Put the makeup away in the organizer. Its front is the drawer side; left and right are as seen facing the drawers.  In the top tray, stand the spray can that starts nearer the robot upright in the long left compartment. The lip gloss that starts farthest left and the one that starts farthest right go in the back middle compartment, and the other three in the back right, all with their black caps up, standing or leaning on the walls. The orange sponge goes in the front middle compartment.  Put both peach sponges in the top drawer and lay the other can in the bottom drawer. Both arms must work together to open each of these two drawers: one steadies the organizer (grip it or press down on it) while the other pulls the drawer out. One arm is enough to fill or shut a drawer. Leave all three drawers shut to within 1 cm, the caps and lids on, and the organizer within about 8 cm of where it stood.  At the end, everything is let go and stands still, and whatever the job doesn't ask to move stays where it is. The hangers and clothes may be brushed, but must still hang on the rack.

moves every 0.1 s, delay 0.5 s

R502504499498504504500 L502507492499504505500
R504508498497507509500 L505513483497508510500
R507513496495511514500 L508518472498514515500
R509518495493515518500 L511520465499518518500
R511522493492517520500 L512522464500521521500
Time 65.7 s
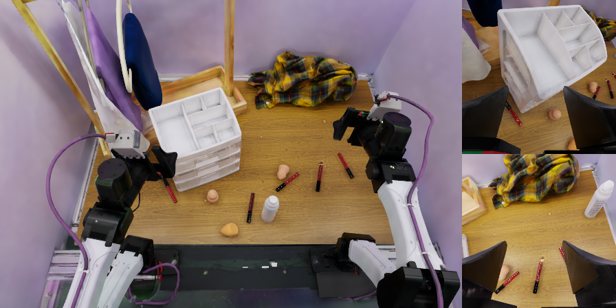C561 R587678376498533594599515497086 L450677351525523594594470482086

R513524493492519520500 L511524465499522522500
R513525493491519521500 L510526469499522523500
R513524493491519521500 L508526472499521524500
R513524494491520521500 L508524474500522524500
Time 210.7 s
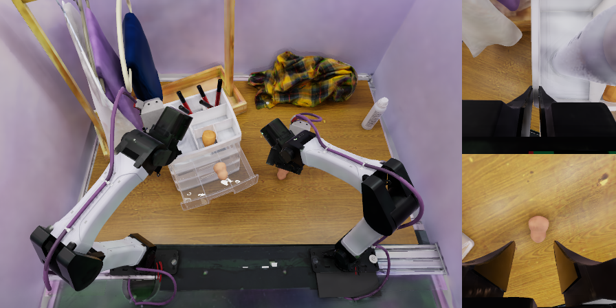C561 R544722364517586549593502464060 L450681355474570566593500537008

R503504496497502499500 L501503499
R503504496497502499500 L501503499
R503503496 L501503499
R502501496 L501503499
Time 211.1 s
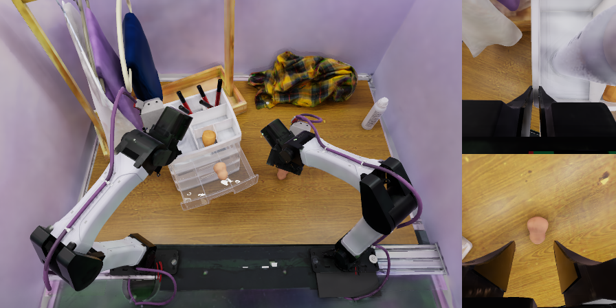C561 R544723365517586549593502464060 L450681355474570566593500537008

R502500497 L501503499
R501499498 L501503499
L501503499
L501503499
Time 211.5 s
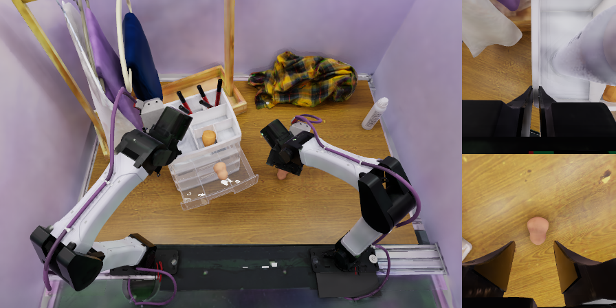C561 R544724364518586548593502462060 L450681355474570566593500537008

R499498502 L501503499
R498498502 L501503499
R498498502 L501503499
R498498502 L501503499
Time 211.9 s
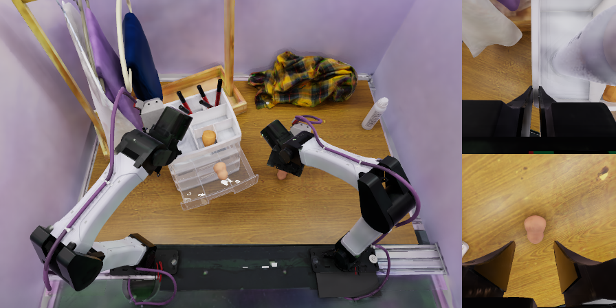C561 R545725363519587546592500462060 L450681355474570566593500537008

R498498502 L501503499
R497501506502499501500 L501503499
R496504510503499502500 L501503499
R497512512503499502500 L501503499
R498518514503499502500 L501503499
R501524511503498501500 L501503499
R503529507 L501503499
R505528503500497499500 L501503499
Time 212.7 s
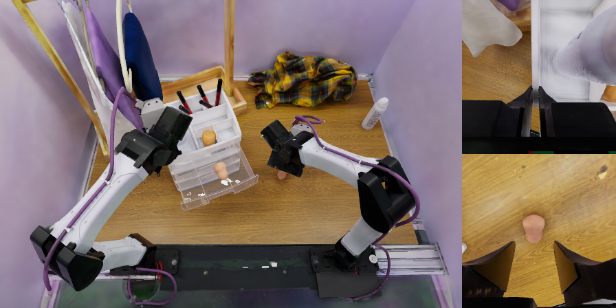C561 R545725363519587545592499462060 L450681355474570566593500537008

R504524504 L501503499
R503518503 L501503499
R503515501500498499500 L501503499
R503511499 L501503499
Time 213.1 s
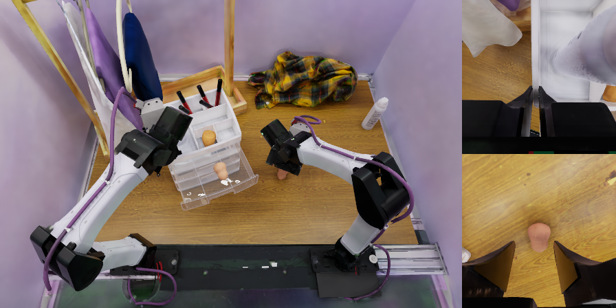C561 R545730367518586547592502460060 L450681355474570566593500537008

R502509499 L501503499
R502506499 L501503499
R502505499 L501503499
R503505499500498499466 L501503499
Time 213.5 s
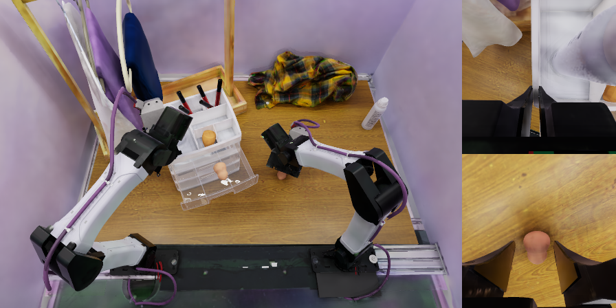C561 R546735368519586547592502460060 L450681355474570566593500537008

R502505499500498499466 L501503499
R503505498500498499475 L501503499
R503504497 L501503499
R502503498 L501503499
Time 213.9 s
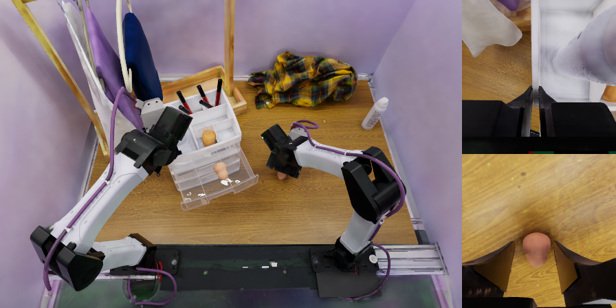C561 R546736368519587546592501460060 L450681355474570566593500537008

R502501499 L501503499
R504495495498500499507 L501503499
R506490492497500498500 L501503499
R505476493498499497500 L501503499
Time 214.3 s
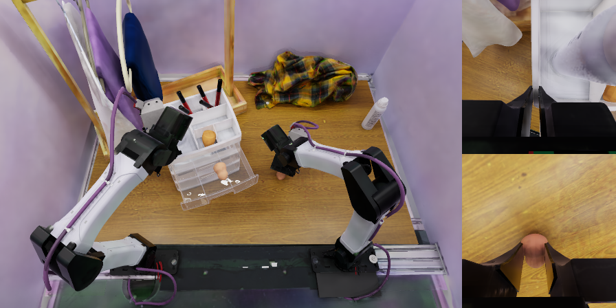C561 R546737368518586547592501462029 L450681355474570566593500537008

R503462493500497497500 L501503499
R496443495505494498500 L501503499
R487428499510491500500 L501503499
R479418500515487501500 L501503499
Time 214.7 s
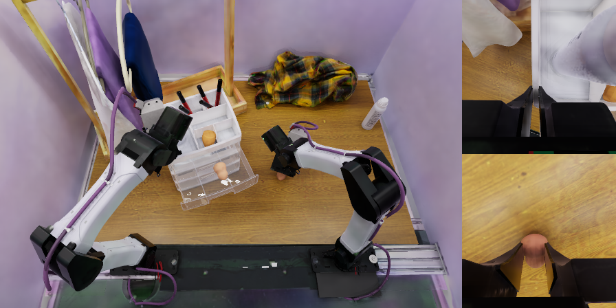C561 R546737368518586547593501462029 L450681355474570566593500537008

R475416498517485500500 L501503499
R474418494517485499500 L501503499
R473420493517485498500 L501503499
R471421492518486498500 L501503499
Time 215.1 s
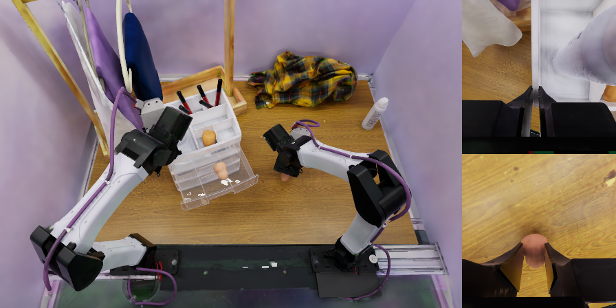C561 R547729365518587547594499466029 L450681355474570566593500537008

R470421490519486499500 L501503499
R466423487520486500500 L501503499
R463424485521486502500 L501503499
R463434484520488502500 L501503499
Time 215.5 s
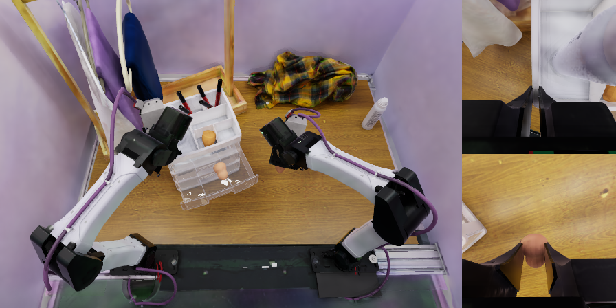C561 R537708364507579561598505483029 L450681355474570566593500537008

R464444485518490503500 L501503499
R467451486517492503500 L501503499
R478461493513496504500 L501503499
R473466493513496505500 L501503499
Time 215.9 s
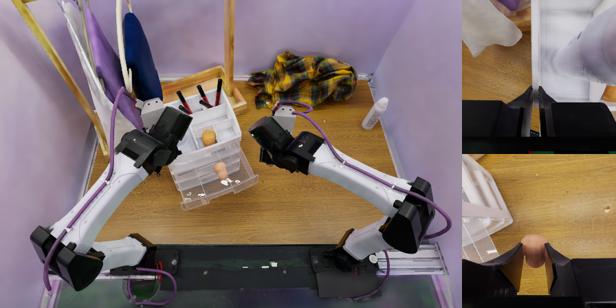C561 R525690359495569573600506501029 L450681355474570566593500537008

R466470492513495505500 L501503499
R456470488515493506500 L501503499
R449473487515492506500 L501503499
R449475489515493507500 L501503499
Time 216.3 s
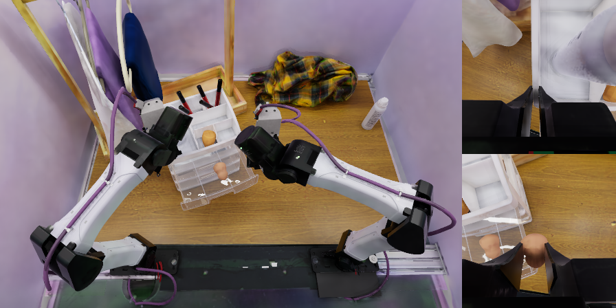C561 R514681353484560579599505516029 L450681355474570566593500537008

R450476491515494507500 L501503499
R452478492514495508500 L501503499
R456478494513496508500 L501503499
R461477496512497509500 L501503499
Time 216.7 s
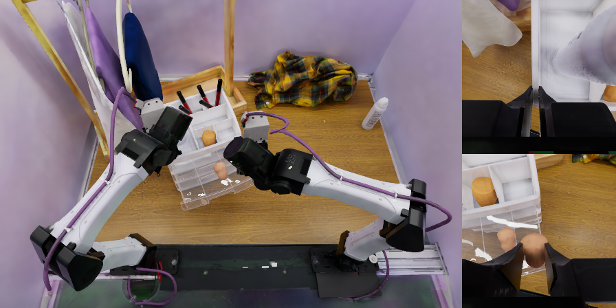C561 R505679348478554581597503525029 L450681355474570566593500537008

R466476497510498508500 L501503499
R471475497509498509500 L501503499
R475476498508499508500 L501503499
R479477498507500508500 L501503499
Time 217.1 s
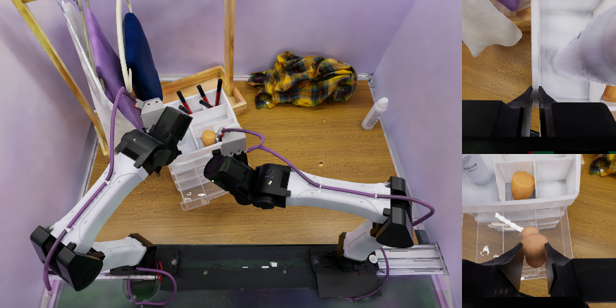C561 R492681344471547583594499534029 L450681355474570566593500537008

R481479498506500507500 L501503499
R482480498506500507500 L501503499
R482479497505500508500 L501503499
R482478497505500508500 L501503499
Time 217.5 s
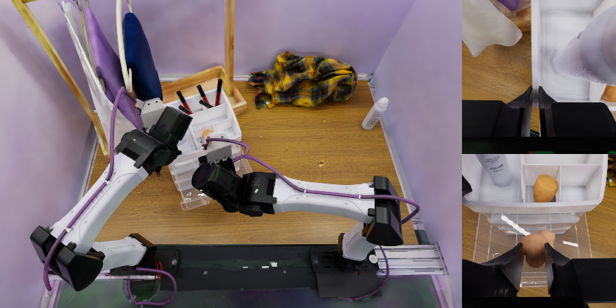C561 R485682343467542584593497538029 L450681355474570566593500537008

R484478497505500508500 L501503499
R487478498504500507500 L501503499
R489477498504501508500 L501503499
R491477498503501507500 L501503499
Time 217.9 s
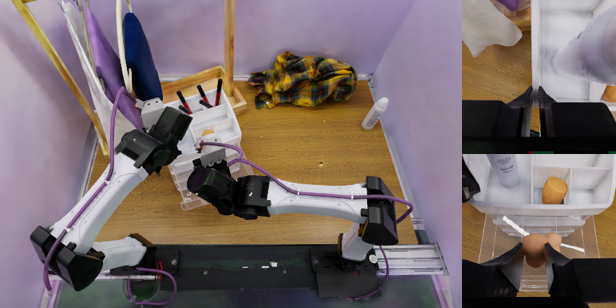C561 R482683343466540585592496539029 L450681355474570566593500537008

R491478498503501507500 L501503499
R491478498503501507500 L501503499
R493480498503501507500 L501503499
R496487500502501505500 L501503499
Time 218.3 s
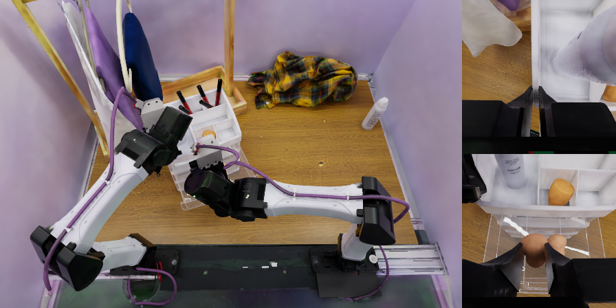C561 R480683342465539585592496540029 L450681355474570566593500537008

R499494501 L501503499
R500497501 L501503499
L501503499
L501503499
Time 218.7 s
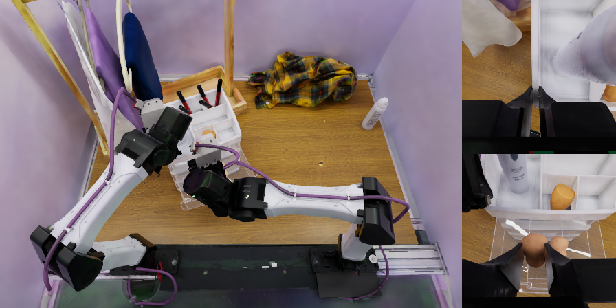C561 R478679342463535586592499540029 L450681355474570566593500537008

L501503499
L501503499
R499503500500500501500 L501503499
R497504501500500503500 L501503499
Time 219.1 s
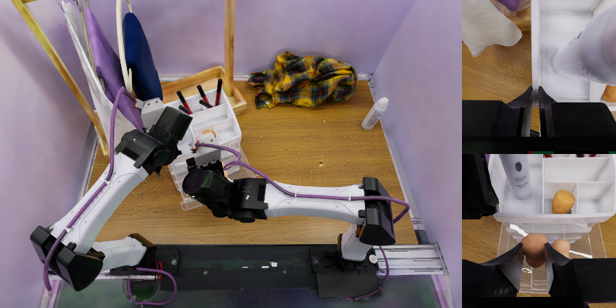C561 R477677342463534587592500539029 L450681355474570566593500537008

R497514501 L501503499
R498525501 L501503499
R501539500 L501503499
R504548499499500496500 L501503499
R504544500499500496500 L501503499
R503539500499500496500 L501503499
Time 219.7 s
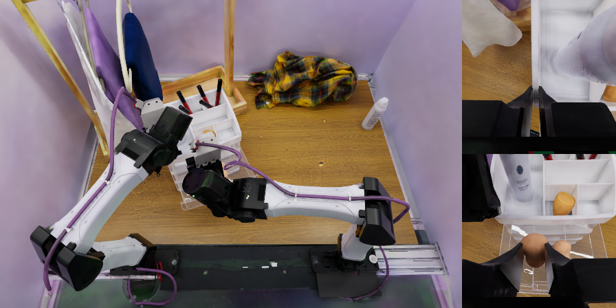C561 R476676342462532587592503539029 L450681355474570566593500537008

R503532500499500497500 L501503499
R504527500499500497500 L501503499
R505523500499500497500 L501503499
R505520500499500496500 L501503499
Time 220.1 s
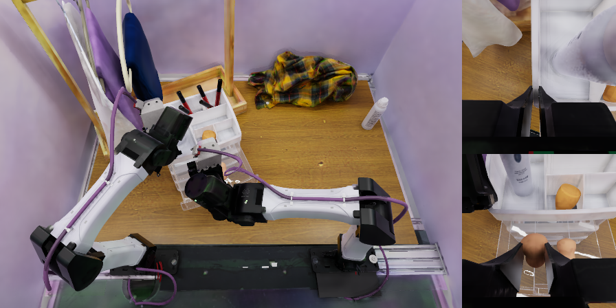C561 R476685342462532587592503539029 L450681355474570566593500537008

R505519500499500496521 L501503499
R505519500499500495521 L501503499
R506519500499500495516 L501503499
R506519500499500495500 L501503499
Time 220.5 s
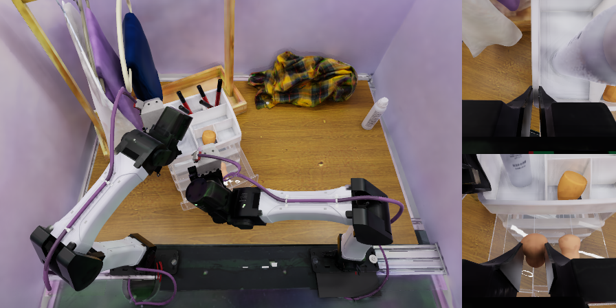C561 R476688342462532587592504539029 L450681355474570566593500537008

R505518500499500495500 L501503499
R504512500499500497500 L501503499
R502505500 L501503499
R503496500499500498500 L501503499
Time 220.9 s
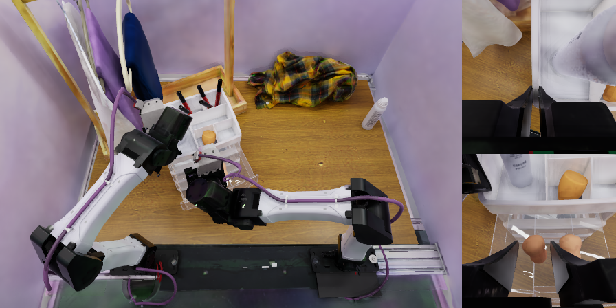C561 R476689342462532587592504539050 L450681355474570566593500537008

R505491499499500496500 L501503499
R505478499499500496500 L501503499
R505464499499500497500 L501503499
R505452496500500500500 L501503499
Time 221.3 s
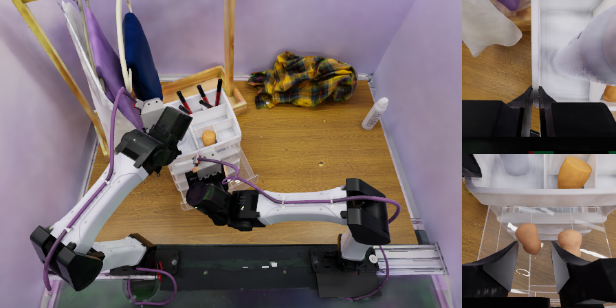C561 R477693342463534587592500539050 L450681355474570566593500537008

R506444492501500503500 L501503499
R515452479501498504500 L501503499
R521458467500497505500 L501503499
R522466465500496505500 L501503499
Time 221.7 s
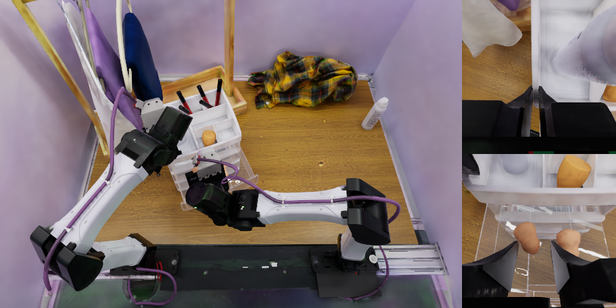C561 R478692342465536586592497539050 L450681355474570566593500537008

R525481463499496505462 L501503499
R528498464499496503462 L501503499
R527507464499496502472 L501503499
R524514466499494503500 L501503499
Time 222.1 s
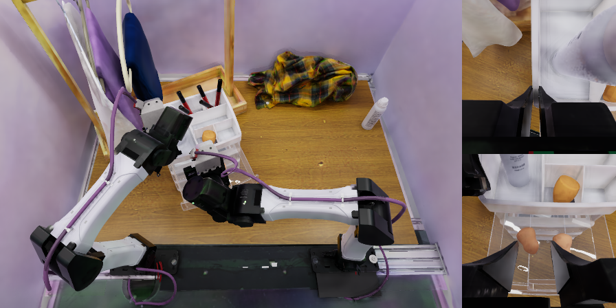C561 R479682338462535586591497541050 L450681355474570566593500537008

R522518471499494504500 L501503499
R519518478499495505500 L501503499
R512520490499495505500 L501503499
R506521500500496505500 L501503499
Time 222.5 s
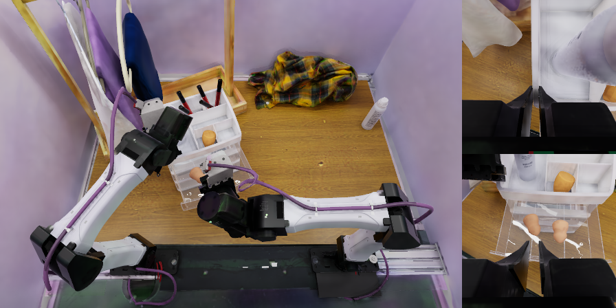C561 R485680326455534583588500547012 L450681355474570566593500537008

R500513511500497505500 L501503499
R492504517499496505500 L501503499
R484491525499496507500 L501503499
R479489527499496506500 L501503499
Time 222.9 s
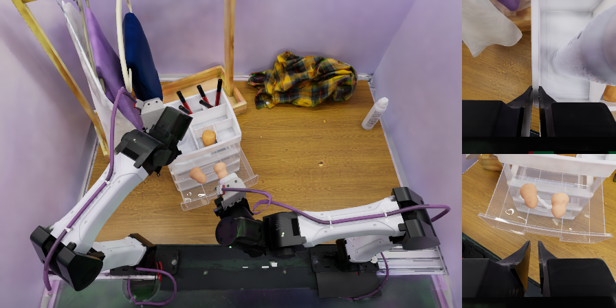C561 R492690319451536579584497553012 L450681355474570566593500537008

R478493530500495504500 L501503499
R475496533500495502500 L501503499
R473492537500495503500 L501503499
R471486539500496505500 L501503499
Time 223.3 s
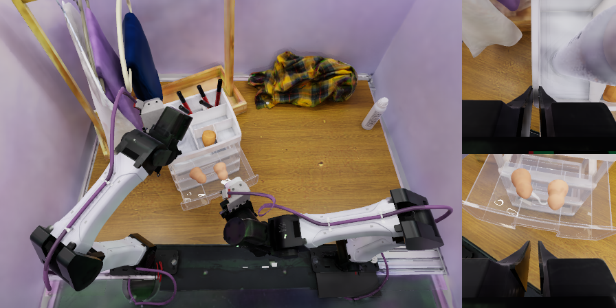C561 R493695324451535580584498554012 L450681355474570566593500537008

R468480539501496507500 L501503499
R468477540501496507500 L501503499
R470477536502496507500 L501503499
R473477532502496507500 L501503499
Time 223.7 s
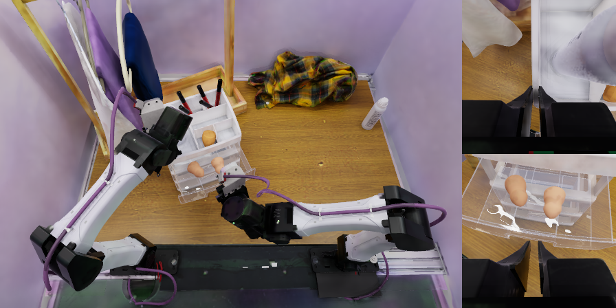C561 R491699335452537579585496553012 L450681355474570566593500537008

R476477525502496507500 L501503499
R478477520502496507500 L501503499
R480477516502497507500 L501503499
R481477513502497507500 L501503499
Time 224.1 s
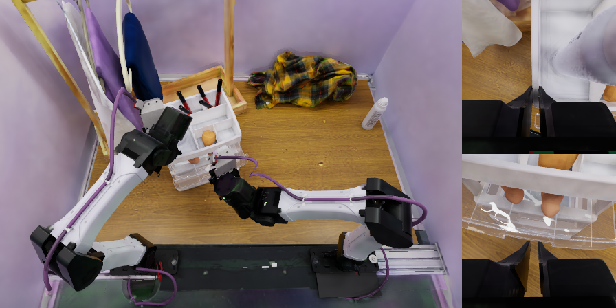C561 R486700348453538580585496552012 L450681355474570566593500537008

R483478509502497507500 L501503499
R485478507502497508500 L501503499
R487478505502498507500 L501503499
R487478504502498507500 L501503499
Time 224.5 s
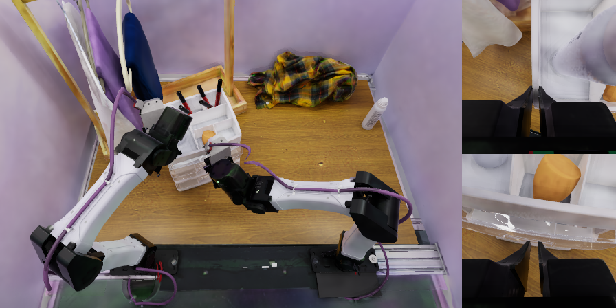C561 R483700354453538579585495553012 L450681355474570566593500537008

R488478504502498507500 L501503499
R488478504502498507500 L501503499
R492479499502499507500 L501503499
R498484494501501505500 L501503499
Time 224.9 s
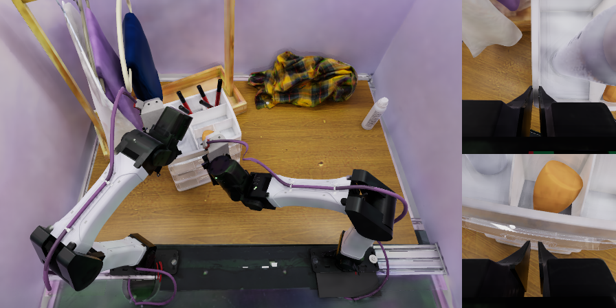C561 R482700356452538579585496553012 L450681355474570566593500537008

R504486485502502506500 L501503499
R508482479504503508500 L501503499
R510489471506504510500 L501503499
R514502466507505510500 L501503499
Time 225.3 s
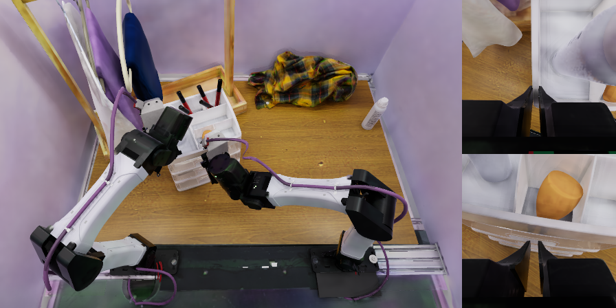C561 R480697356450536579584498554012 L450681355474570566593500537008

R515522471507507508500 L501503499
R514536478507508506500 L501503499
R512534486506508506500 L501503499
R510539492506508505538 L501503499
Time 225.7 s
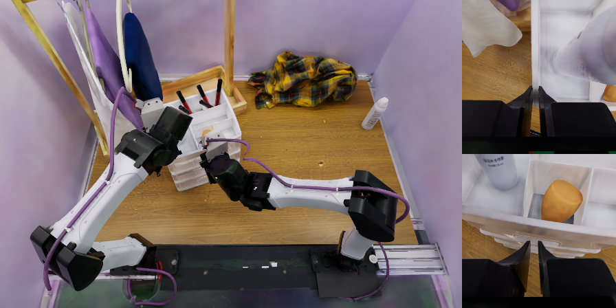C561 R480693353448531580584500554012 L450681355474570566593500537008

R509543495506508503538 L501503499
R509537496506507502528 L501503499
R509539497506506501500 L501503499
R509538499507506502500 L501503499
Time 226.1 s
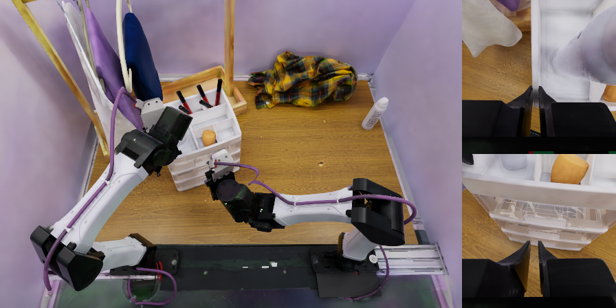C561 R482700345449522583586502552012 L450681355474570566593500537008

R509532499506505502500 L501503499
R509533501505505501500 L501503499
R508525502505504501500 L501503499
R506521504505504502500 L501503499
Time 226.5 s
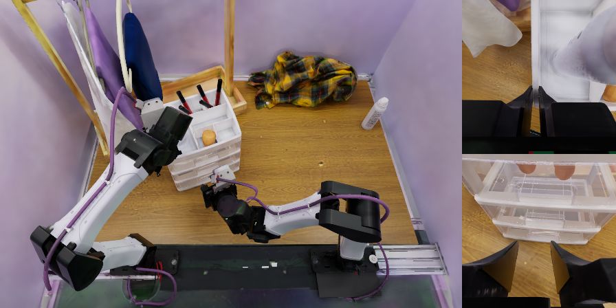C561 R482713344453517587588501547049 L450681355474570566593500537008

R507521504505504501500 L501503499
R507514503503503501500 L501503499
R505508503503503501500 L501503499
R504504504502503501500 L501503499
